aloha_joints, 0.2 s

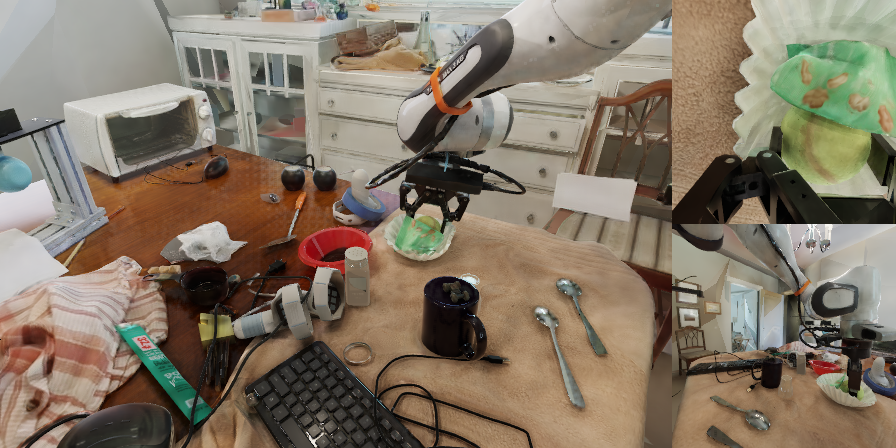R joints 18 45 -42 -104 45 137 26, 626 -219 47, 9 1 -100, 96 28 9, 62. Camera 378 533 518, 46 -72 -51, -85 -53 -2
[0.316, 0.792, -0.731, -1.807, 0.786, 2.393, 0.451, 0.70]

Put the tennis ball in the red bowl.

[0.332, 0.731, -0.793, -1.796, 0.717, 2.311, 0.478, 0.24]
